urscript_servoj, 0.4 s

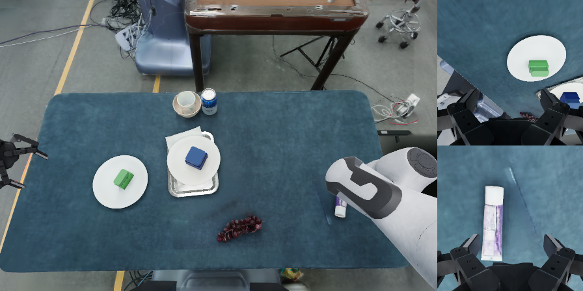R joints 20 8 -43 -146 15 152 111, 419 -443 100, 3 1 -100, 22 98 2, 85. L joints 13 17 27 -106 -19 92 -64, 429 507 241, -21 -46 -86, 91 -42 0, 85. Camera 247 -27 884, 39 1 -92, 2 -100 0
servoj([0.3506, 0.1405, -0.7574, -2.5449, 0.2615, 2.6577, 1.9422]) # right
rq_move(0) # right
servoj([0.2326, 0.2883, 0.4681, -1.8470, -0.3370, 1.6028, -1.1108]) # left
rq_move(0) # left

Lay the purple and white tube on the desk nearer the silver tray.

servoj([0.3204, 0.2007, -0.7646, -2.5071, 0.2909, 2.6372, 1.9553]) # right
